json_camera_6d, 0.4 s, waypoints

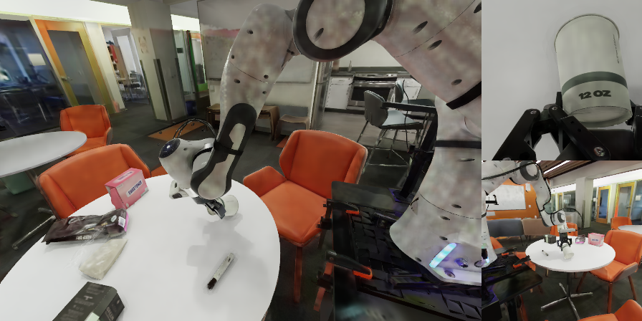R -96 197 743, 27 67 69, 74 31 -59, 67. Camera 587, -4 -88 -48
{"arm": {"position": [-0.096, 0.197, 0.743], "rotation": [0.610, -0.673, 0.417, 0.745, 0.308, -0.592], "gripper": 0.067}}

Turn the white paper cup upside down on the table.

{"arm": {"position": [-0.080, 0.186, 0.731], "rotation": [0.650, -0.536, 0.538, 0.742, 0.297, -0.601], "gripper": 0.068}}
